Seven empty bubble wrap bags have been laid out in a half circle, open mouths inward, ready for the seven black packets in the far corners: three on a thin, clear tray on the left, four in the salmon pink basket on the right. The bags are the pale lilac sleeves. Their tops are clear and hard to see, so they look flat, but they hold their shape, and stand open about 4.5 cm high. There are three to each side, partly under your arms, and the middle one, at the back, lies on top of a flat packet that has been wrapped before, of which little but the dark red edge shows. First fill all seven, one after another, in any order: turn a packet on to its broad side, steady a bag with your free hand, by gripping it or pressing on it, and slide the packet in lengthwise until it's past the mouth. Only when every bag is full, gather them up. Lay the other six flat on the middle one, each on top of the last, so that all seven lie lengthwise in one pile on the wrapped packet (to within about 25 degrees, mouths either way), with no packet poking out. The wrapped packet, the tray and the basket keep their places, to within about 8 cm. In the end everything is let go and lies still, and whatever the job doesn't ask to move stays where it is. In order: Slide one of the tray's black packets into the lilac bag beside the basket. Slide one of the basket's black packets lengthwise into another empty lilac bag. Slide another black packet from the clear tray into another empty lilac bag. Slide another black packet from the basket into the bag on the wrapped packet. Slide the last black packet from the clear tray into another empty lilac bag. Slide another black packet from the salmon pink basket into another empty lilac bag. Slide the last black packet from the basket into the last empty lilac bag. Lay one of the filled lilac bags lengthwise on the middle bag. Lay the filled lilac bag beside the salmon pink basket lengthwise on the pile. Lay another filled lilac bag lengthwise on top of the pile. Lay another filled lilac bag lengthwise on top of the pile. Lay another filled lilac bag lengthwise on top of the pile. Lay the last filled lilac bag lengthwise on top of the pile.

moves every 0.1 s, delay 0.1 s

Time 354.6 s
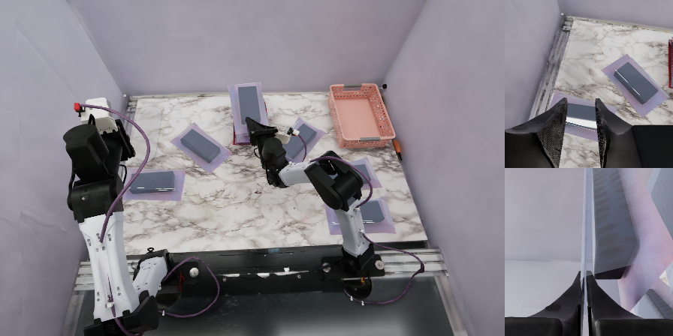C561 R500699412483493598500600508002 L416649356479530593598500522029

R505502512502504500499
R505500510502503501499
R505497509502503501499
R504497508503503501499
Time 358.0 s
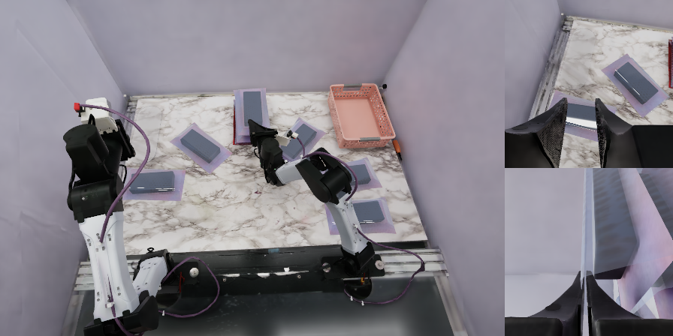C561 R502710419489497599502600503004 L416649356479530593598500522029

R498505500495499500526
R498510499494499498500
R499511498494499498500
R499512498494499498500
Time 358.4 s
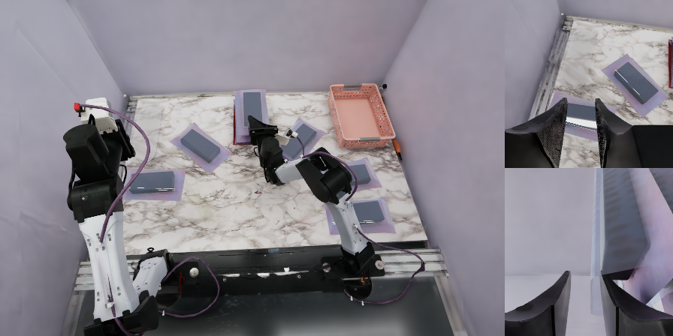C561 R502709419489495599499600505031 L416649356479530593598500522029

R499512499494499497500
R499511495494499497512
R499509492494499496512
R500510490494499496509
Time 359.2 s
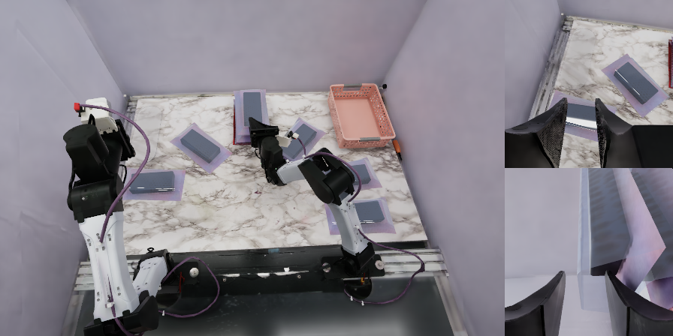C561 R503712418489503599502600498043 L416649356479530593598500522029

R499493490
R499495492
R500498493
R500499493
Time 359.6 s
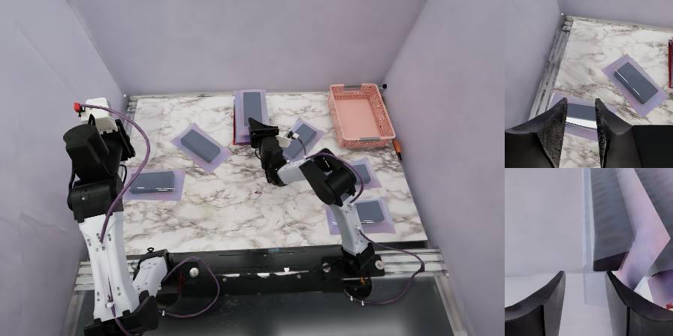C561 R503711417488503599502600497043 L416649356479530593598500522029

R500498494
R500495496
R500494499
R501496500
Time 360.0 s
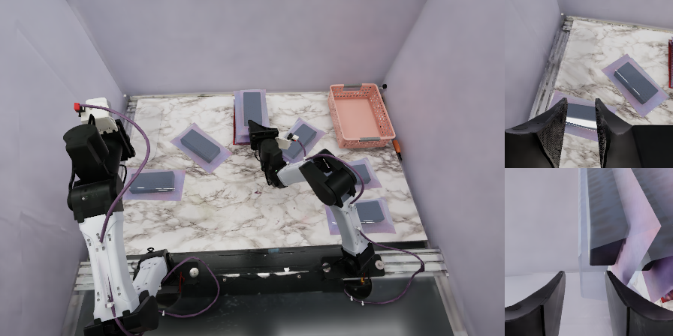C561 R503711415488504599503600497043 L416649356479530593598500522029

R501498500
hold
hold
L513508502501504505500
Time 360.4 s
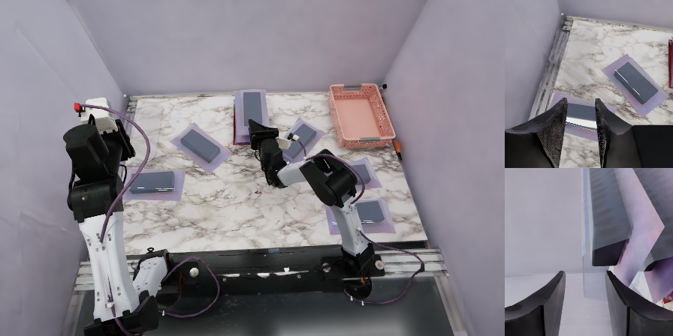C561 R503711415489503599503600497043 L416649356479530593598500522029

L525516504503507511500
L529519505503508513500
L527516506506507516500
L522510509509505518500
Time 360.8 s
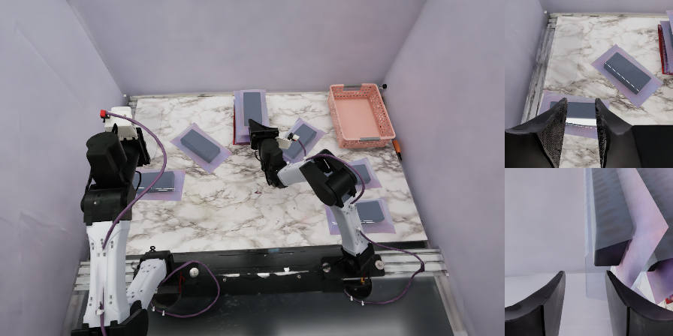C561 R503710415489502599502600498043 L426656357488530595599506510029

L518509510509504517500
R501501486 L520511510508504516500
R502502471 L518506509509503516500
R503501457 L519507508510503516500
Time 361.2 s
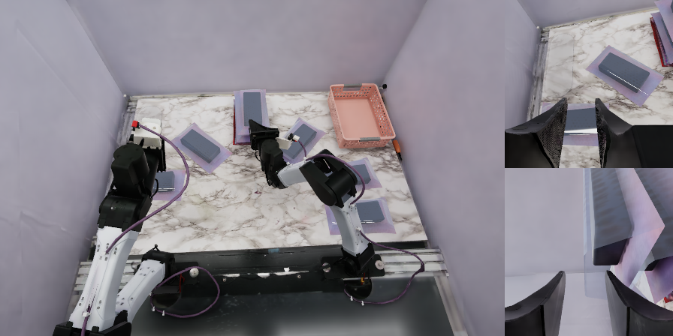C561 R503711413489503599503600497043 L435662358494524597598520501029

R500493468 L513503507509502512500
R507485471502501500500 L512504507509502512500
R515482473502501497500 L514504508509502513500
R523485467500502494500 L523508508509505515500
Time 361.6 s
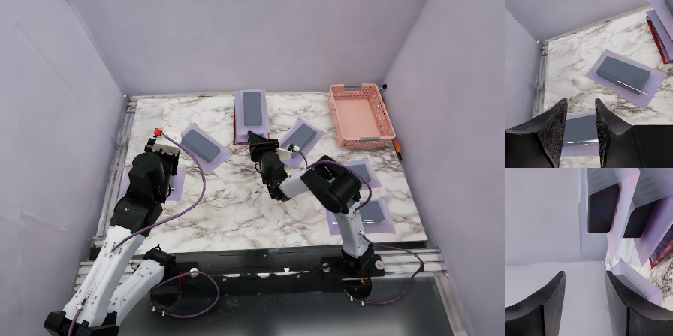C561 R503711401486504599504600496043 L442666360498518598595532496029

R528480471500502489500 L529512508508507516500
R529477476499501485500 L527513509509506516500
R531481482498501481500 L524513510509505516500
R533487486495500477500 L526514510509505516500
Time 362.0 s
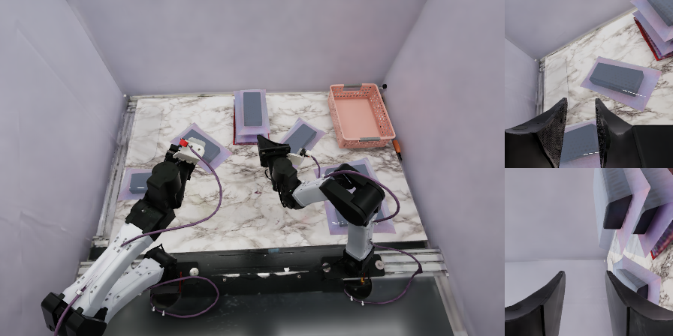C561 R512702391487503599508600498043 L452673361507514599588546487029

R537495490493500473500 L528512510510506516500
R536504493491501472500 L527509509510506515500
R535505492491499471500 L528510509510507515500
R533507490490498470500 L529510509510507515500
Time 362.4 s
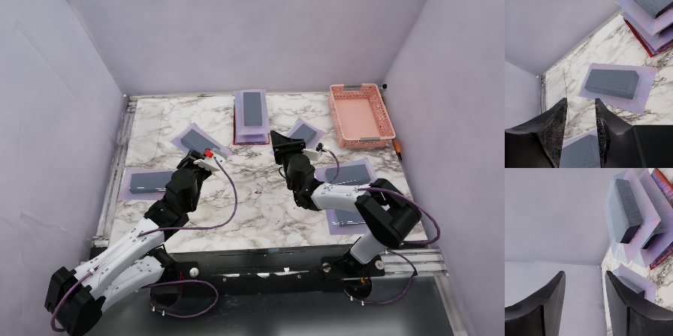C561 R523690387491503600521598499043 L462680363515511598577561482029

R531511490489498471500 L527509508510507513500
R533508489489498471500 L528510508510507514505
R533508488488497470500 L529510507510508514505
R531511490488497471500 L529507507510508512500
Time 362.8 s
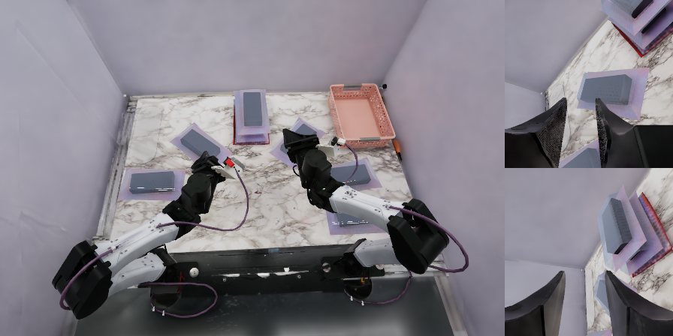C561 R534683384493506600538592497043 L472688366522510597565573478031

R532507489488497471500 L531510507509509513500
R531503490488497471500 L532510506510510514500
R529500491489497473500 L531509506509509513500
R531491491490497474500 L533511505509511513505
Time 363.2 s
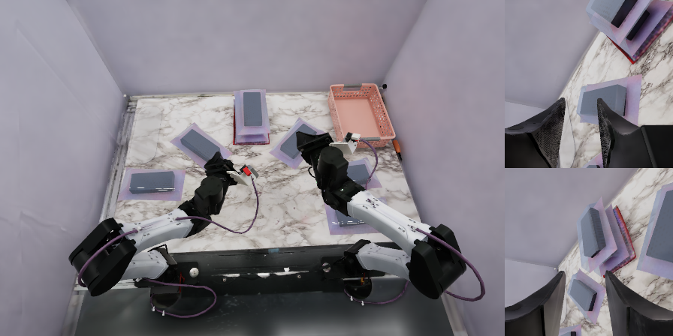C561 R545680380495513599556582492043 L481694368528509595551583477033

R532490491490497473500 L536511505509512514505
R530493491490497474500 L535509505509512512500
R532492490490497474500 L537509506509512513500
R533492489490497474500 L539506507510513512500
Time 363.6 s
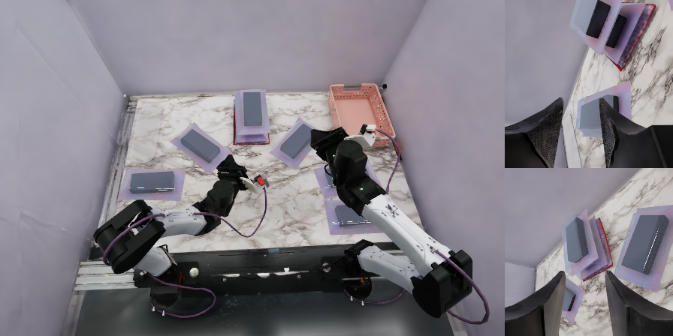C561 R555673377499517599570570489043 L490703369536512592534590475038

R531492490490497475500 L539501508510512510500
R532488489490496475500 L542500508511513510505
R532487489490496475500 L543501508511513511505
R530489490490496476500 L541500508510513510500
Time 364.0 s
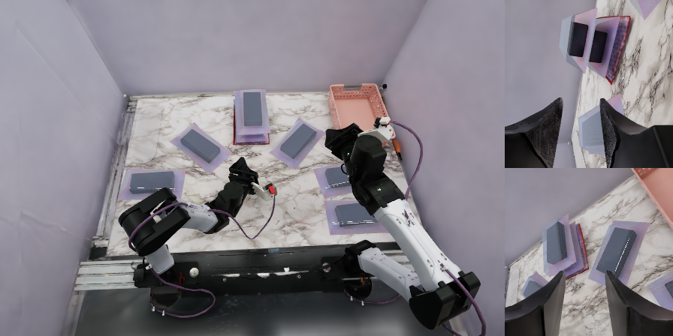C561 R566667374503520598582556486043 L499709371544514589518595476040

R531487489490496476500 L542505508510513512500
R532487488490495476500 L542506508509513512500
R531488489491496477500 L541507508509512511500
R530487489491496478500 L537515509508511510500
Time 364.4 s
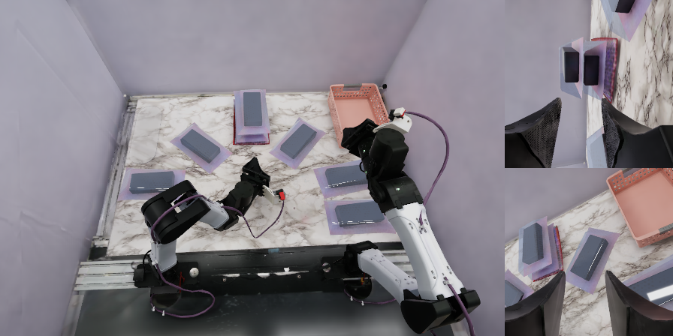C561 R577661370508523597591539483043 L510715373551517584502598479042

R527487489491495479500 L533520510507510507500
R526487490491495480500 L530523512506508505500
R520491493492495483500 L525516509505507503500
R515494495492495485500 L523506512505505500500
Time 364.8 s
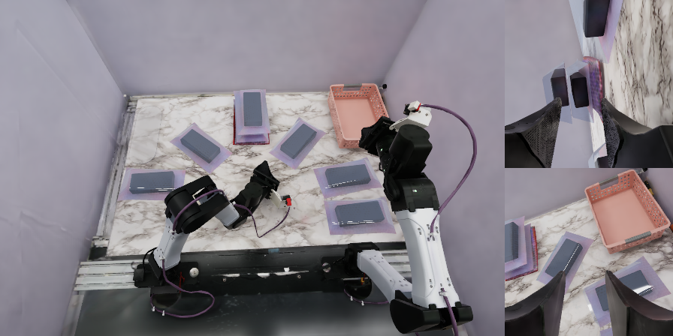C561 R587654366513524596596522481043 L518726375556521580489598482042

R513497497492495487500 L521497514505504497500
R513495498493496488500 L521496517505503496500
R512495500493496490500 L517499516504502497500
R509497501494496491500 L512500514503502498500
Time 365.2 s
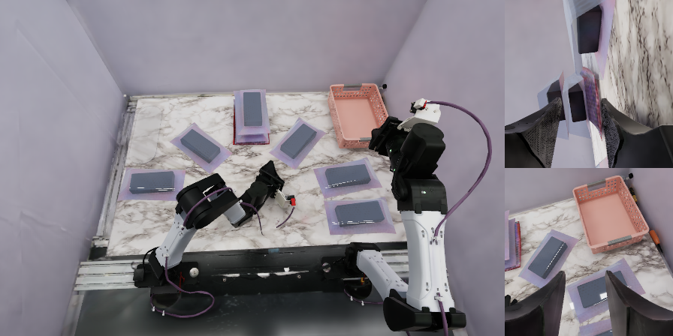C561 R592651364514526596598511482043 L523729378558520579488598484042

R508498502494496493500 L509499513502501498500
R507499502494497493500 L508497513502501498500
R506497503495497494500 L507497514502501498500
R506497503495497494500 L506500514
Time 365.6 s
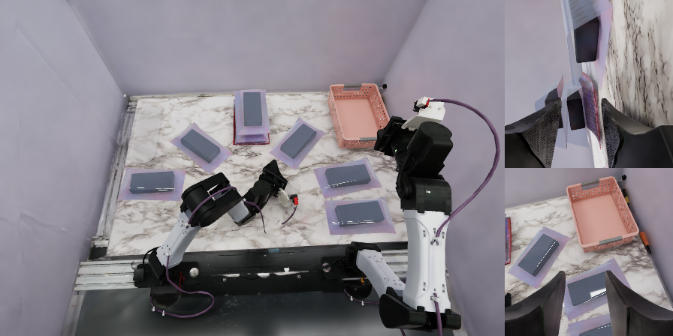C561 R595650363515527595598505483043 L526730380559519579489598485042

R507497504496497495500 L505502514
R505499504496498496500 L504501512
R503500505496498497500 L503499509
R501501505496497498500 L501498508
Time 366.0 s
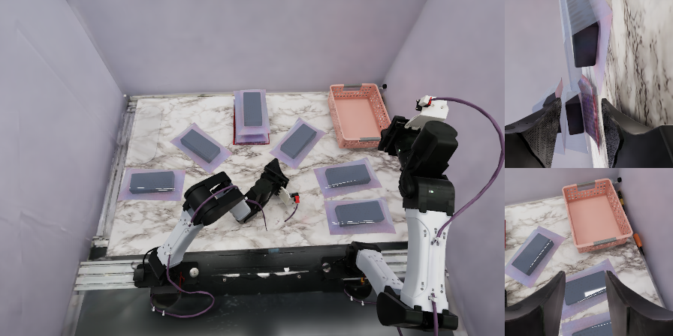C561 R597649362516527595599502483043 L527731382559518579489598486042

R500500506496498498500 L501497507
R501500506496498498500 L501497507
R501500506497498499500 L501497507
R500501505497498499500 L500498507
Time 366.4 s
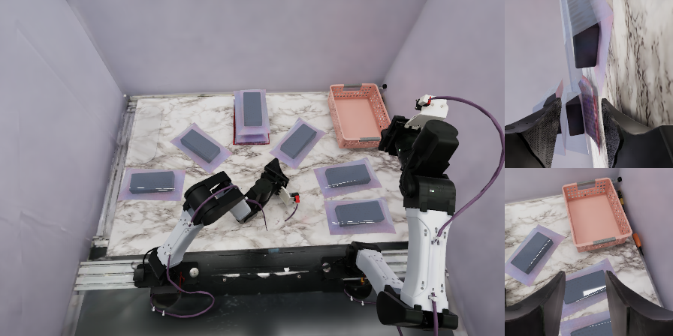C561 R597648362515528595599500484043 L528731382559518579489598486042

R500503503 L500500504
hold
R500498499
hold
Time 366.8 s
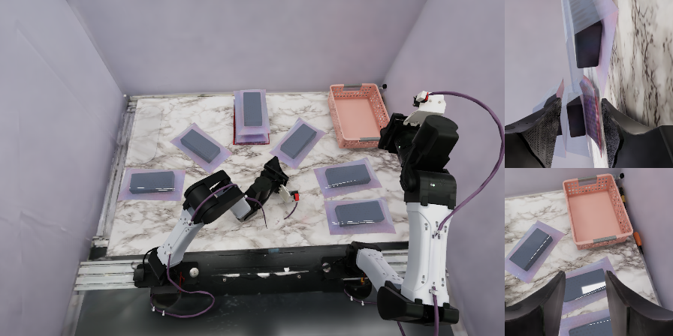C561 R596649364514531594599499486043 L527731384559517579489599486042

hold
hold
L506498507
L512498514
L517498521
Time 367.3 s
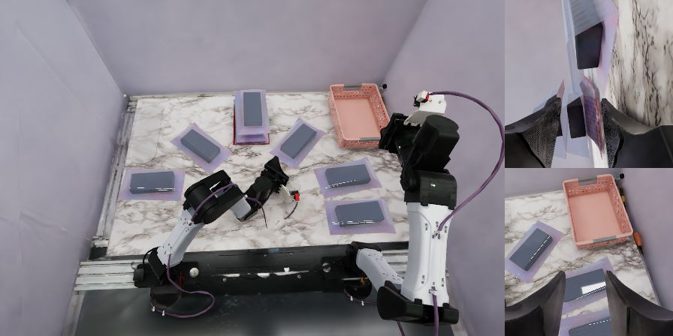C561 R597649364514531594599499486043 L528730385560516579490599487042

L516502524500499501500
L514506523
L514508522499499502500
L514506522500500501500
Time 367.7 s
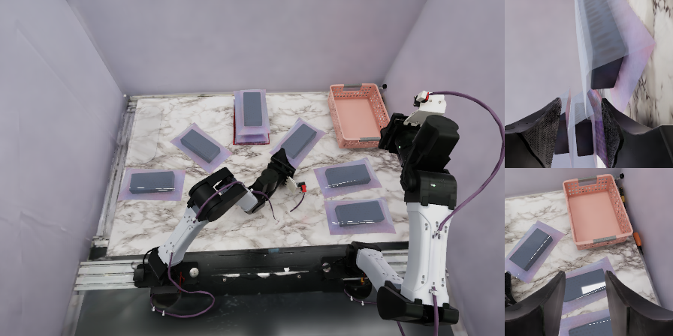C561 R597649364514531594599499486043 L535728392560512579493599490042

L515503522502500500500
L509503516
L503504508
L499505502499500502460
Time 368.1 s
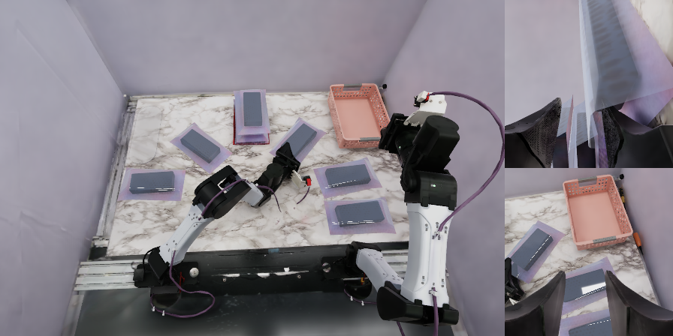C561 R597649363514530594599499486043 L539727398560509580495600493042

L499505500498500502460
L499504501498500501469
L498505500
L498506500
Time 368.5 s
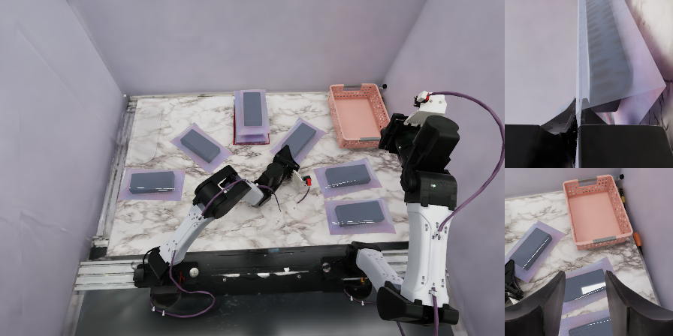C561 R597649363514530594599499486043 L539727398560509580494600493003

L498506500
L498506500
L498506500
L497489492503500497498
L495473484508500493498
L494457478510500491498
L495440473513500489498
L499424474513499490498
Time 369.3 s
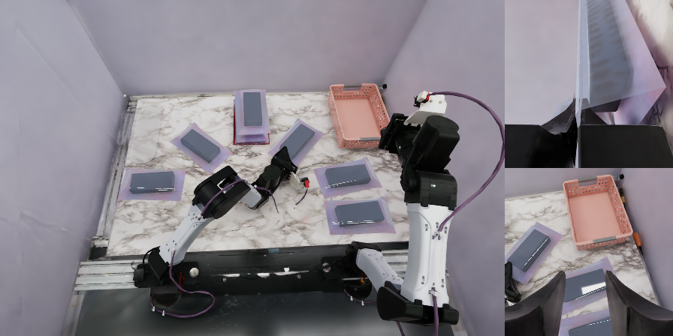C561 R597649363514530594599499486043 L537727396560507580495600494003

L502428481513499489498
L503417482513499489498
L501429488512498490498
L499424488511498491498
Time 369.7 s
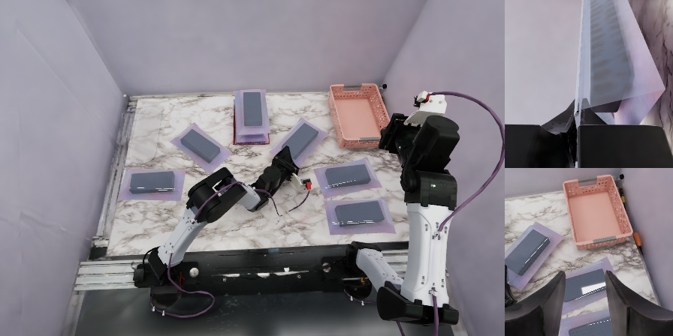C561 R597649363514530594599499486043 L538717391562504578497600497003

L497417490511497492498
L497428491510497493498
L497421491510498493498
L497417493509498493498
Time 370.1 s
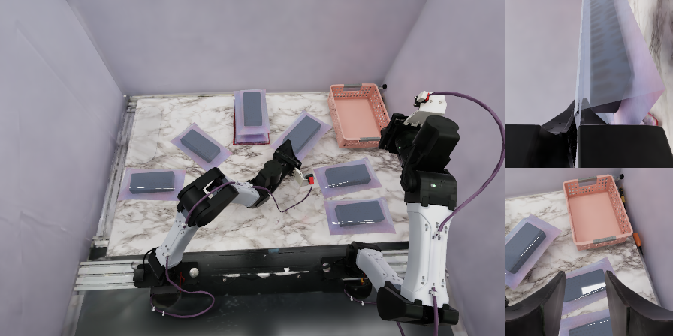C561 R597649363514530594599499486043 L538706391562502579499600498003

L499430493509498494498
L500438493509498493498
L502445494511498491498
L501453494510498492498
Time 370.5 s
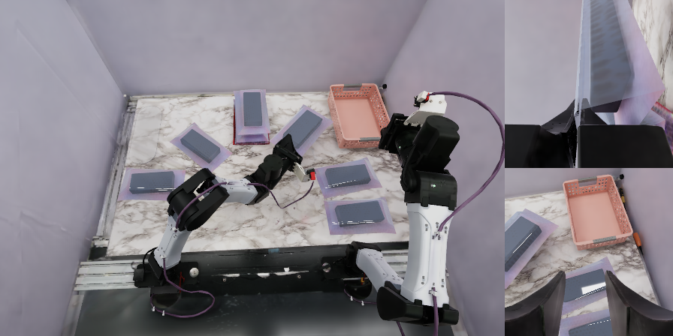C561 R597649363514530594599499486043 L537698390561504579498600497003

L501453494511498491498
L501452494511498491498
L501452495511498490498
L501454496510499490498
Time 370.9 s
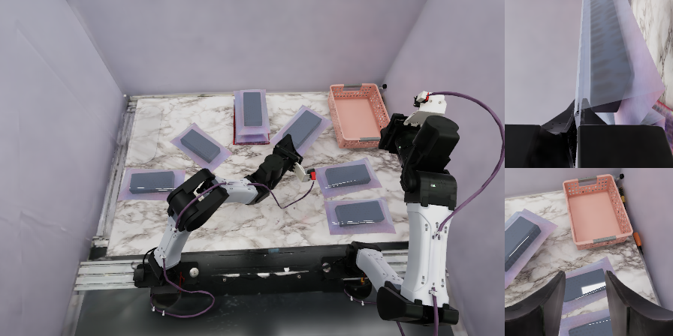C561 R597649363514530594599499486043 L537697390560504580497600498003

L499464498509500491498
L497478500506500494498
L499494500503500497498
L500504500
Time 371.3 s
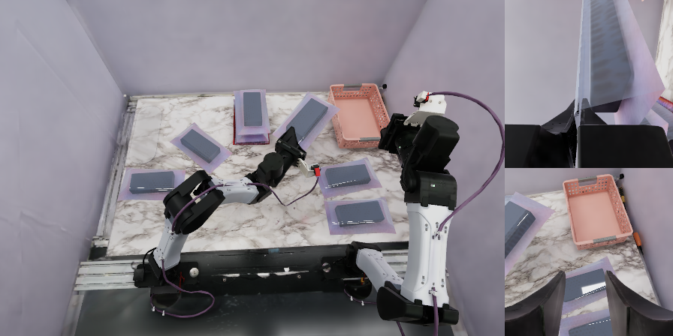C561 R597649363514530594599499486043 L538685388560491579505600507003

L500508500
L501510500
L501511500
L501511500498500502498
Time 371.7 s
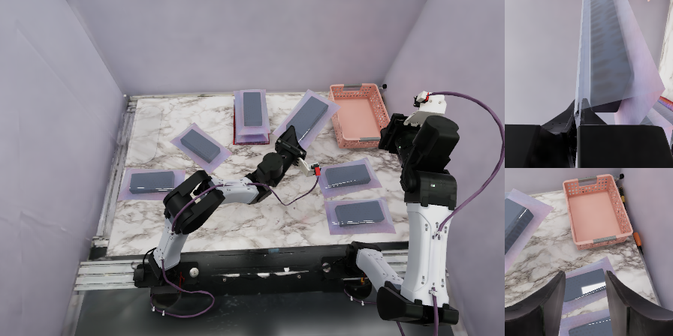C561 R597649363514530594599499486043 L538684388560489579507599508002

L501510500498500502498
L501510501
L501510501
L501510500
L501510500
L501510500
L501509501
L500507501
L500505500
L500502500
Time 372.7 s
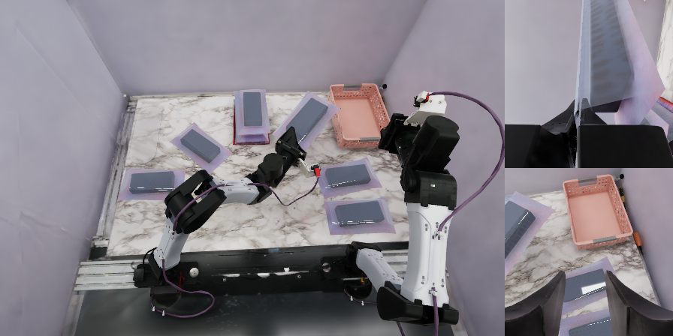C561 R597649363514530594599499486043 L538686389560491580506600507002

L500502500
L499502500
hold
hold
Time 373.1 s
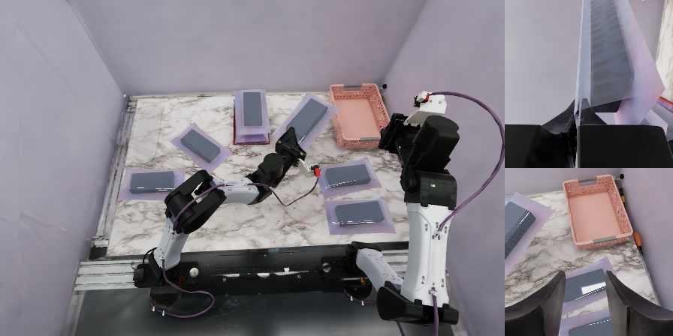C561 R597649363514530594599499486043 L538686389560491580505600507002

hold
hold
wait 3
L488496509500493500498
L475494518500485500498
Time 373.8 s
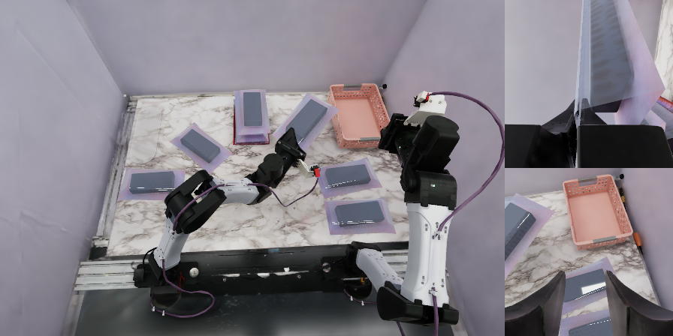C561 R597649363514530594599499486043 L538687389560492580504600506002

L476494518500485500498
L468491524500480499498
L462487530501477499498
L468486527502481499498
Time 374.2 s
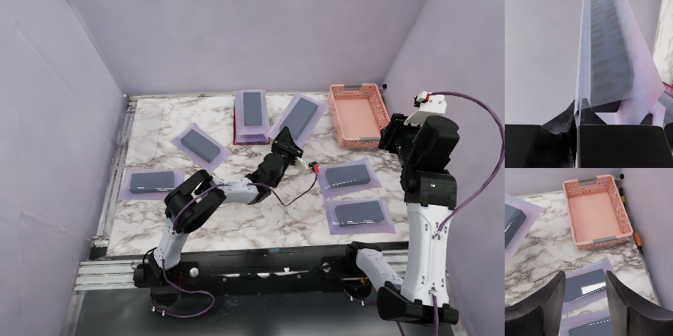C561 R597649363514530594599499486043 L533688392550494587503600505002

L465484530502478498498
L462486532502476499498
L472489526501481499498
L467490528501479500498
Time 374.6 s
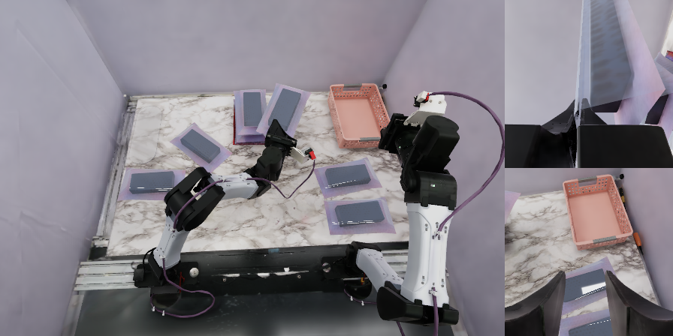C561 R597649363514530594599499486043 L524685398532493595503600507002

L462490529501477501498
L471490524501481501498
L466491527500479500498
L466492526500479501498
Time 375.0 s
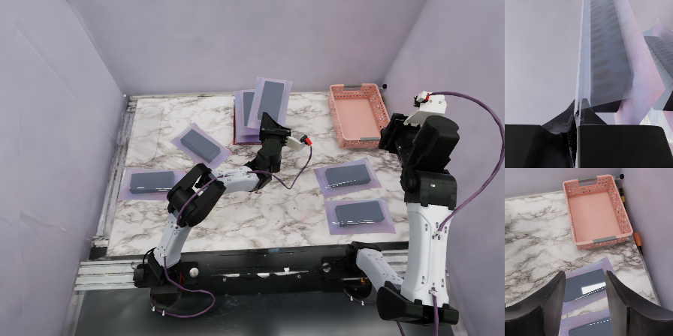C561 R597649363514530594599499486043 L515684405513492599501600508002

L471493524500481501498
L476501523499486501498
L483509519498490501498
L489513518498494501498
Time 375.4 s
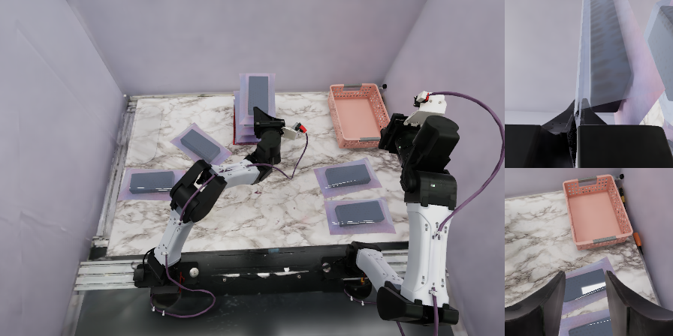C561 R597649363514530594599499486043 L508683410497492600500600508002

L493513516498495501498
L494509515498496501498
L493504514499497500498
L493501513500497499498
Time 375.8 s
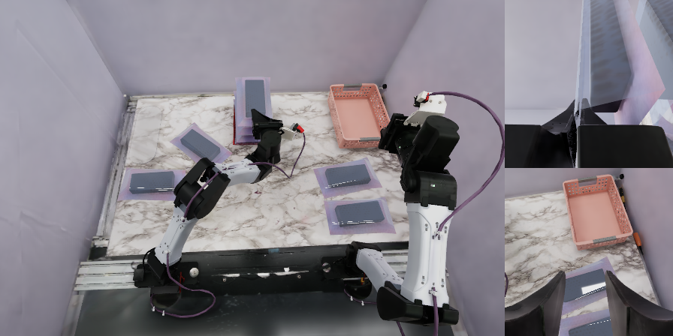C561 R597649363514530594599499486043 L506689413494495600497600505002

L493501513500497498498
L494503514500497498498
L495503513500498498498
L495501511
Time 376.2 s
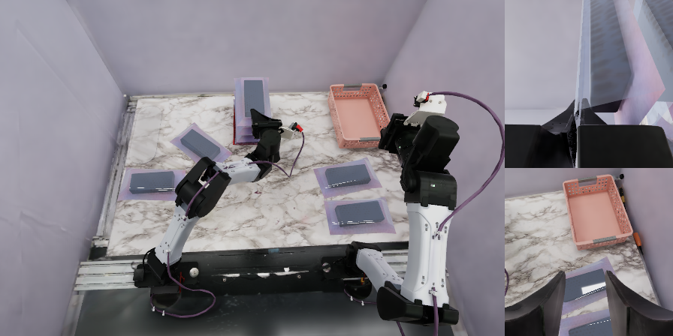C561 R597649363514530594599499486043 L506691414492496600497600504002

L495498509
L496496508
L496496508
L496496508
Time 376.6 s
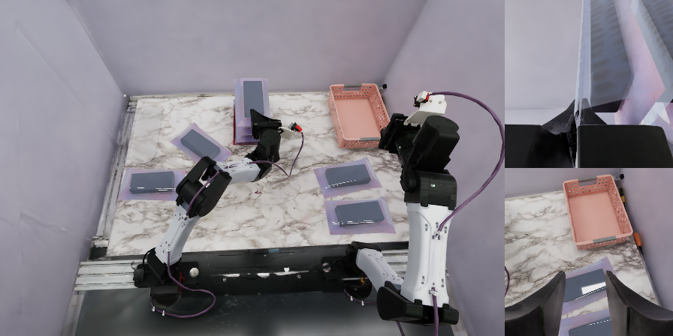C561 R597649363514530594599499486043 L505692415492496600497600504002

L496496507
L497498505
L499500502
L502502500
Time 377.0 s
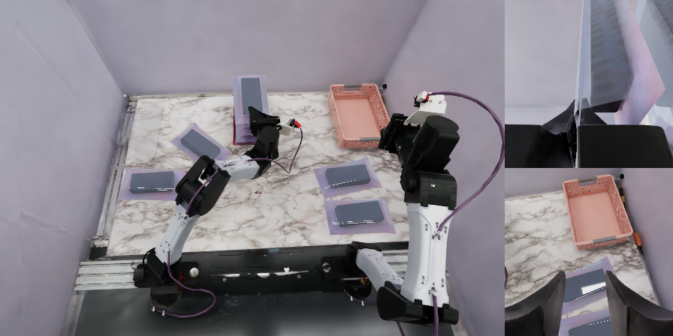C561 R597649363514530594599499486043 L504690417490495599499600505002

L502502499
L502501499
L502499499
L502498499
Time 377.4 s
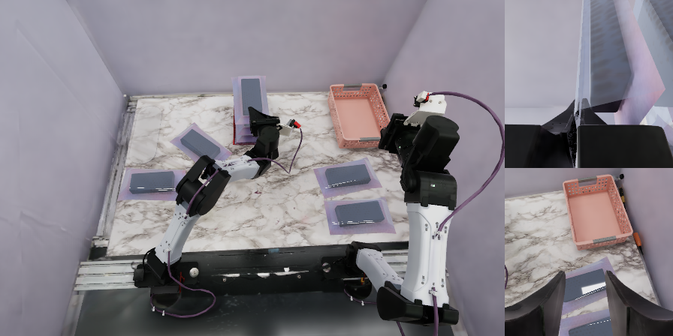C561 R597649363514530594599499486043 L504691417490496599499600504002

L501499499
L502499499
L501499499
hold
L501499499
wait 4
L501506500499500500498
L501514502498500500498
L500521503497500500498
L500526504496500500498
L500522503496500500498
L500515502496500499498
L499509502496500499498
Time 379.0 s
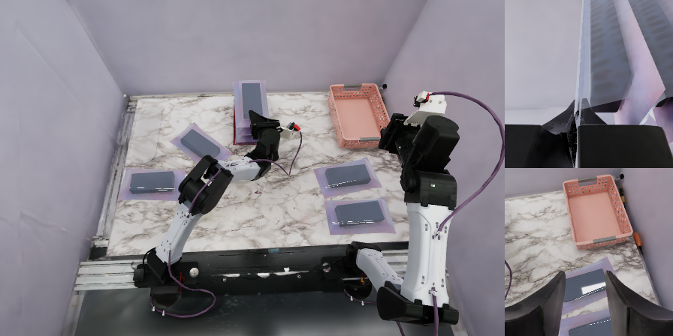C561 R597649363514530594599499486043 L504697418490499600499600501002

L499507502495500499498
L499506503495500500498
L498505502495500500529
L498505502496500501529
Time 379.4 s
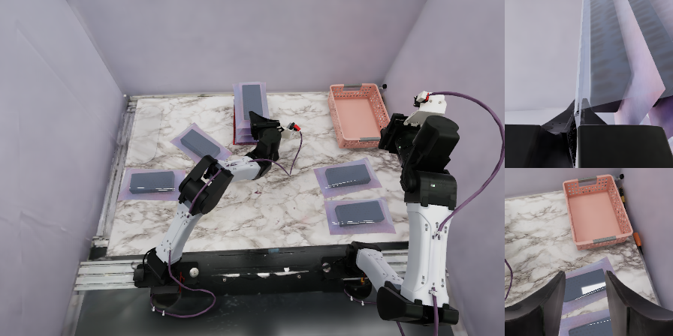C561 R597649363514530594599499486043 L504698418490501600500600499004

L498505501496500501525
L497506501496500502500
L497505501496500502500
L497504501497500501500
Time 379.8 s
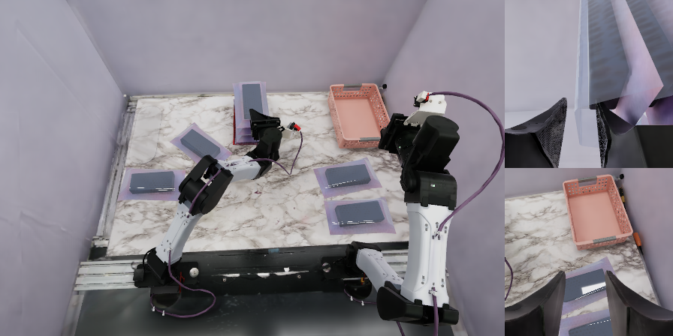C561 R597649363514530594599499486043 L505699418490503599500600497030

L497501501
L498498497499500500512
L498495495500500500512
L498494492500500500509
